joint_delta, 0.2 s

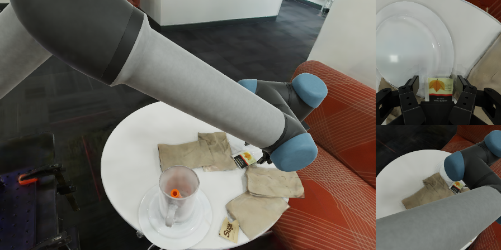R joints -198 -38 69 -116 -77 337, 770 -52 38, -2 24 -97, 7 -97 -24, 60. Camera 329 -390 577, 36 65 -67, 90 -42 8

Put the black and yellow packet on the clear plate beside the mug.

R502504502496500500499
